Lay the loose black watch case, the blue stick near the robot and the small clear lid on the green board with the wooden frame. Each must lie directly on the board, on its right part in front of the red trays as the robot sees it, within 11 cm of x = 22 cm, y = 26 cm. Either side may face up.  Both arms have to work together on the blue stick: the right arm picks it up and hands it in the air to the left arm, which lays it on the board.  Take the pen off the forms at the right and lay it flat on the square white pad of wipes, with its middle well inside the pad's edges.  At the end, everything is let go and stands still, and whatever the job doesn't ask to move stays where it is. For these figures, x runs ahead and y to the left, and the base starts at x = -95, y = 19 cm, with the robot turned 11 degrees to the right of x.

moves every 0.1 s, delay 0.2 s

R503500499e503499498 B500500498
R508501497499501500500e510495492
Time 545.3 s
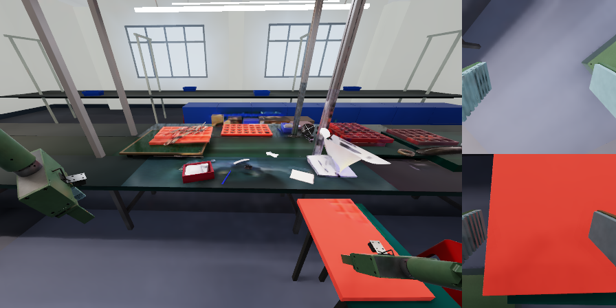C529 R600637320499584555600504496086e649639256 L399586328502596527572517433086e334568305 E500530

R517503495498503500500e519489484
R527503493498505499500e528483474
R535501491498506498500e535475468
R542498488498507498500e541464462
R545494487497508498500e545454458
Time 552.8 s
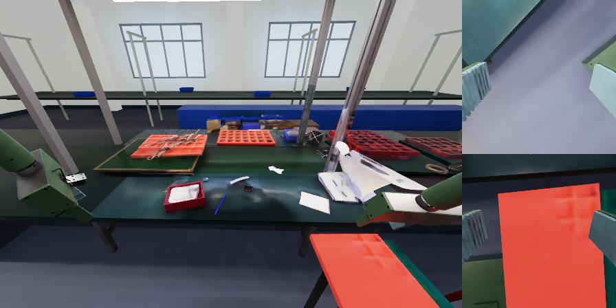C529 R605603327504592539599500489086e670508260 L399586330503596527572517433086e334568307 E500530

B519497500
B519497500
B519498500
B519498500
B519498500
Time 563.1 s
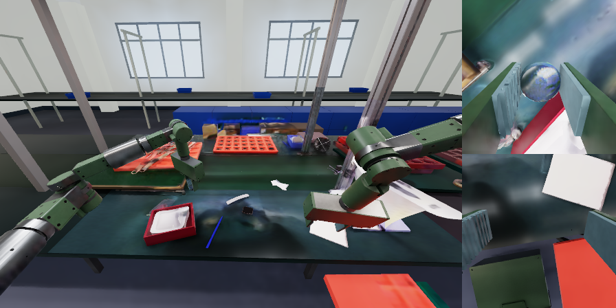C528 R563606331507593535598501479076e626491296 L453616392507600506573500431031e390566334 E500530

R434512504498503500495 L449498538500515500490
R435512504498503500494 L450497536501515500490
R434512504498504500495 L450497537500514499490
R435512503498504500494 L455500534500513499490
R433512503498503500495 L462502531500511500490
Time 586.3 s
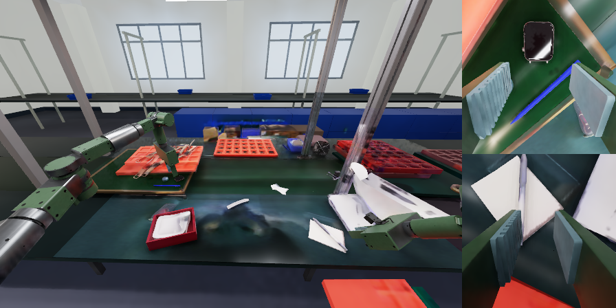C528 R610618333479582553592499539027e686538246 L422610412508599507567500426050e388552331 E500530

R506496499 L474489478
L487494489
L497499497e496505499
Le500505500
hold
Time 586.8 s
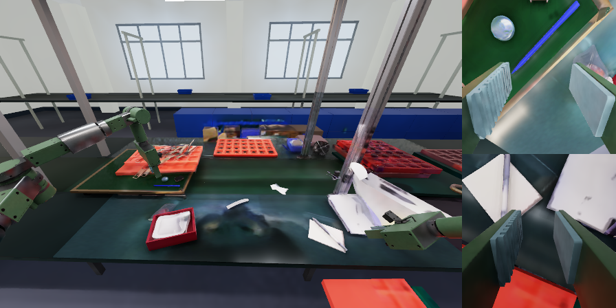C528 R615616331479583552593500538027e688543234 L410605402508599507568500426050e367551326 E500530

hold
hold
hold
hold
hold
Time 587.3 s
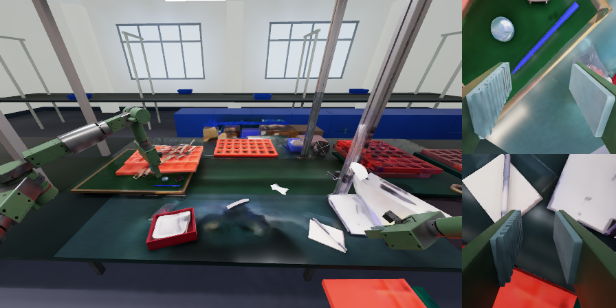C528 R615616331479583552593500537027e688543234 L411605402508599507568500426050e367552326 E500530

hold
hold
hold
hold
hold
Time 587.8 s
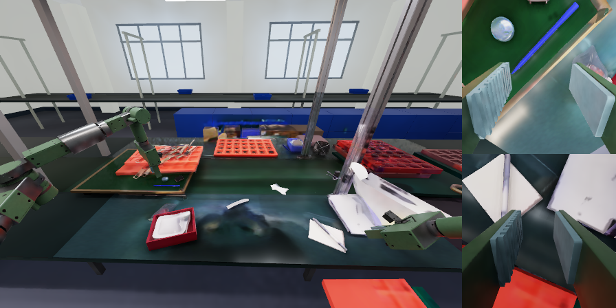C528 R615616331479583552593500538027e688543234 L411605402508599507568500426050e367552326 E500530

hold
hold
hold
hold
hold
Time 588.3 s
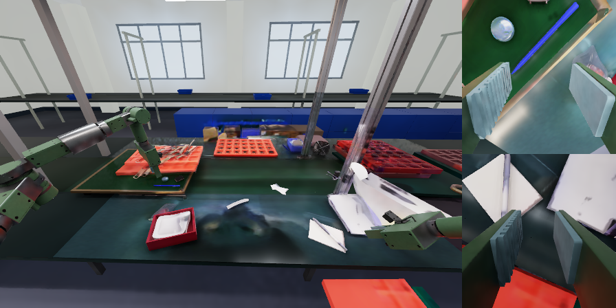C528 R615616331479583552593500538027e688543234 L411605402508599507568500426050e367552326 E500530

done
